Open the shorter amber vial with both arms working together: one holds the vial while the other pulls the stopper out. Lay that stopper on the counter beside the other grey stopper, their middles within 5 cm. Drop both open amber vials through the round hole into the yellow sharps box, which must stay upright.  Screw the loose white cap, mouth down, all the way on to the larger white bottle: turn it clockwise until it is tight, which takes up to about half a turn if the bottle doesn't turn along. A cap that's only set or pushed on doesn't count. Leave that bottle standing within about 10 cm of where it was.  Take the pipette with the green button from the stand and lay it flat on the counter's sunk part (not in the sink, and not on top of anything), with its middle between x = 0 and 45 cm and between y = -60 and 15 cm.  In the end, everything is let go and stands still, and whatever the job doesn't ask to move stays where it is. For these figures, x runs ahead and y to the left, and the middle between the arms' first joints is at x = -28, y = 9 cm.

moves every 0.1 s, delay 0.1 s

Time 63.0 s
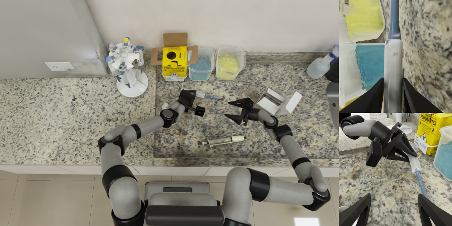C570 R562778359411531533534500594059e613722263 L529797388555549568477587457024e447730304

L507525496499501497490e510523493
L506515496e505517494
L505510496
L503507496
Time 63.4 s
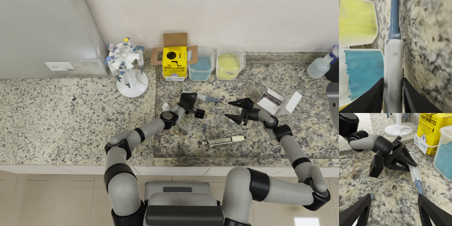C570 R562778359411531533534500594059e613722263 L530804388558545568480588458024e450738302

L502503498
L503498499500501500514
L504497500500501500512
L503498500499501500509
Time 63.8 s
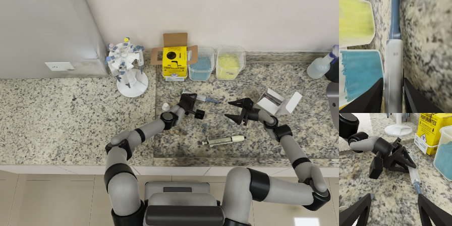C570 R562778359411531533534500594059e613722263 L530806387558546567480588457026e451738302

L503499499
L499495495
L495492490
L487483484e470495490
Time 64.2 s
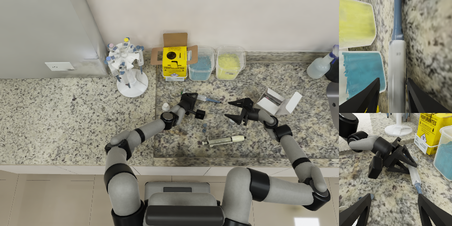C570 R562778359411531533534500594059e613722263 L531804386559545567480588457035e449738301

L478481479e462492486
L478468479
L480456483
L485443487
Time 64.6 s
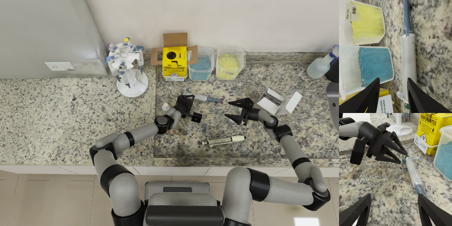C570 R562778359411531533534500594059e613722263 L525793378559546566480588457035e437732298

L485440490
L490466493e481484491
L493494496e491500494
L496511496
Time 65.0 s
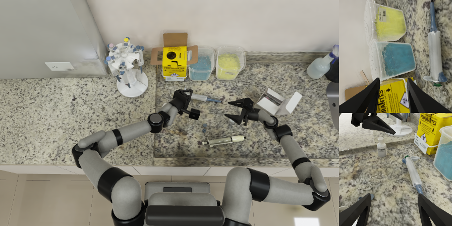C570 R562778359411531533534500594059e613722263 L522772376559544567480589459035e427721296

L499508495
L500504497
L499503498
L500502499
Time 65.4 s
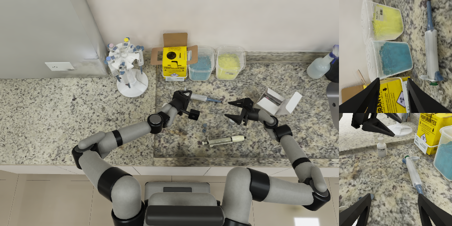C570 R562778359411531533534500594059e613722263 L521774376559545567480588458035e427722295

hold
hold
hold
hold
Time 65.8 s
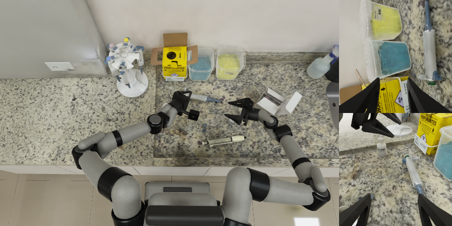C570 R562778359411531533534500594059e613722263 L521775375559546566480588457035e427722295

hold
hold
hold
hold
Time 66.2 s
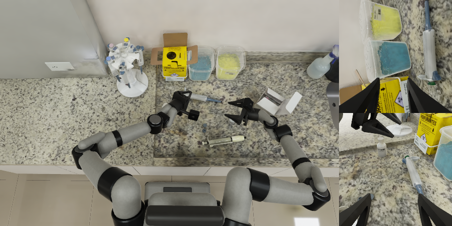C570 R562778359411531533534500594059e613722263 L521775375559546566480588457035e427723295

hold
hold
hold
hold
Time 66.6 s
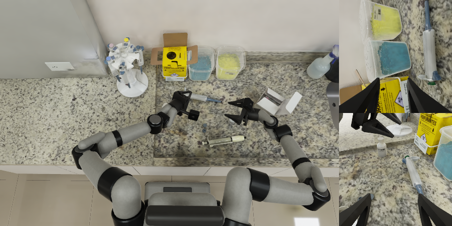C570 R562778359411531533534500594059e613722263 L521775375559546566480588457035e427723295

hold
hold
hold
hold
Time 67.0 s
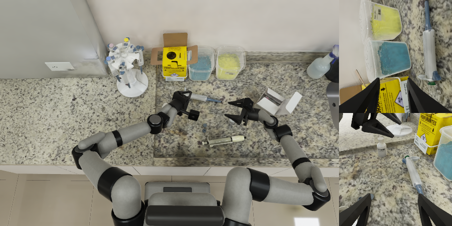C570 R562778359411531533534500594059e613722263 L521775375559546566480588457035e427723295

done
